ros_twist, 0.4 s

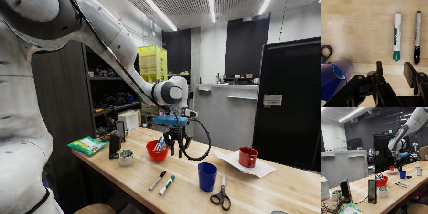R 442 -193 144, -21 -9 -97, 0 100 -9, 38. Camera -33 -427 473, 82 54 -21, 55 -84 -2

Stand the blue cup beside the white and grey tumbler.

twist: {linear: {x: 0.046, y: -0.091, z: 0.004}, angular: {x: -0.06, y: -0.25, z: 0.01}}
gripper: {position: 0.038}
